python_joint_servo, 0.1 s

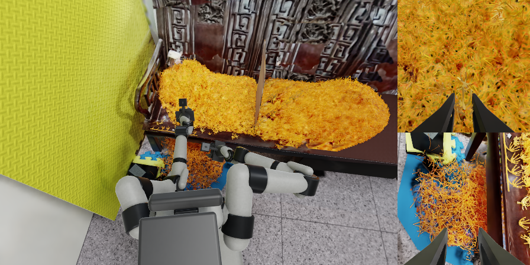R joints -21 71 -55 -128 10 20 -18, 371 -101 92, 35 55 -76, 94 -23 26, 32. L joints 2 -28 -5 -80 -22 26 0, 649 1 101, 88 -13 -45, -10 -99 9, 18. Camera -135 -32 1227, 48 -2 -88, -7 -100 -2
right.servo_j([-0.364, 1.240, -0.954, -2.237, 0.181, 0.355, -0.312])
right.gripper.move(0.032)
left.servo_j([0.039, -0.488, -0.082, -1.396, -0.381, 0.449, 0.000])
left.gripper.move(0.018)

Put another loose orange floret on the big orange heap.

right.gripper.move(0.034)
left.servo_j([0.006, -0.481, -0.077, -1.342, -0.377, 0.377, -0.067])
left.gripper.move(0.000)
